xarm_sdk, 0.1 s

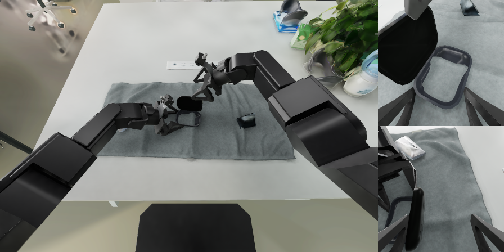R 637 6 90, 7 77 -64, 99 -12 -4, 84. L 551 71 18, 26 -80 -54, -95 -30 0, 67. Base. Camera 215 27 557, 49 1 -87, 0 -100 -1
right.set_servo_cartesian([637.0, 5.6, 89.6, -176.4, -50.4, 80.1])
right.set_gripper_position(713)
left.set_servo_cartesian([550.7, 70.8, 18.2, -179.7, -57.1, -72.5])
left.set_gripper_position(566)
base.move(0.0, 0.0, 0.0)

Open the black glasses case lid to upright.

right.set_servo_cartesian([641.9, 5.5, 89.5, -176.3, -50.3, 80.0])
right.set_gripper_position(707)
left.set_servo_cartesian([550.8, 70.9, 18.3, -179.7, -57.2, -72.5])
left.set_gripper_position(491)
